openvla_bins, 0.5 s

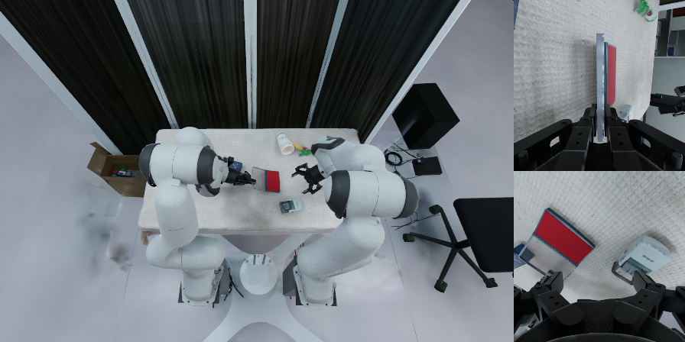R 200 63 1264, -64 44 64, 55 84 -3, 85. L -25 54 1324, 84 25 49, 55 -41 -73, 8. Camera 1255, 2 -48 -88

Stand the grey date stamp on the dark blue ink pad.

137 152 133 93 148 159 255 128 129 128 128 128 128 0
